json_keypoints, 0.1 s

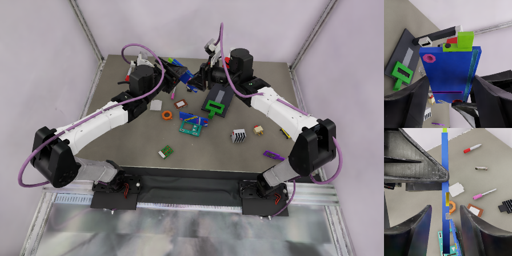R 342 7 300, 40 89 -20, 88 -44 -19, 40. L 357 58 303, 89 -43 -17, -2 -41 91, 62. Camera -192 -1 869, 49 1 -87, 4 -100 2
{"right": {"points": [293.6, -100.4, 323.9, 315.2, 20.0, 305.6, 368.0, -6.2, 294.0]}, "left": {"points": [250.7, 109.5, 323.6, 356.1, 40.9, 340.2, 358.1, 74.8, 265.8]}}

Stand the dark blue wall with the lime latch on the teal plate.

{"right": {"points": [300.4, -88.4, 332.6, 322.5, 32.6, 318.7, 376.2, 6.6, 309.3]}, "left": {"points": [250.7, 109.5, 323.5, 356.2, 43.7, 333.9, 357.9, 72.0, 271.7]}}
